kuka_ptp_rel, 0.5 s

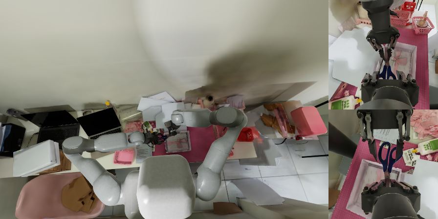R joints 55 60 -115 109 57 -22 -39, 347 -95 142, -16 16 -97, 94 33 -10, 15. L joints -18 -42 79 -124 -72 35 -8, 326 -35 170, 17 -61 -78, -96 -28 1, 53. Camera 69 -42 1364, 38 -2 -92, -8 -100 -1

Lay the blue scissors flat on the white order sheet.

R: PTP_REL {A1 -0.13, A2 0.00, A3 0.10, A4 -0.08, A5 0.02, A6 -0.11, A7 0.00}
R: GRIP(0.0)
L: PTP_REL {A1 0.77, A2 -3.05, A3 0.19, A4 2.53, A5 -0.02, A6 -0.64, A7 -0.48}
L: GRIP(52.1)
